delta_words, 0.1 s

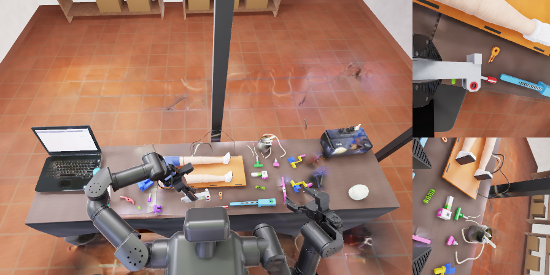R 431 1088 367, -36 57 74, 91 2 42, 108. L -66 1232 388, 51 82 -25, 24 -42 -87, 27. Camera 1339, 0 84 54, 100 0 0

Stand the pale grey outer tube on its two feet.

L right 10 up 52 away 38 tipnear 6 ccw 2 tipright 2 close 11
